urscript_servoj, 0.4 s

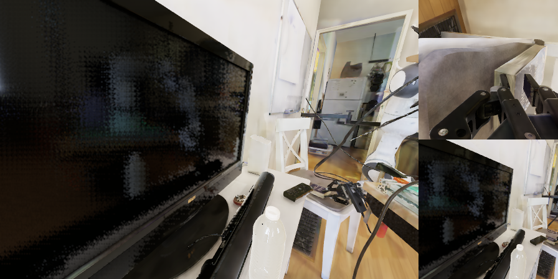R joints -99 81 2 -88 118 131 -78, 602 40 -106, 57 59 -58, 40 42 82, 25. Camera -347 527 403, 94 22 -24, 24 -97 3
servoj([-1.7256, 1.4063, 0.0267, -1.5317, 2.0666, 2.2933, -1.3606])
rq_move(183)

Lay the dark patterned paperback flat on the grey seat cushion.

servoj([-1.7369, 1.4044, 0.0338, -1.5340, 2.0647, 2.2924, -1.3651])
rq_move(182)
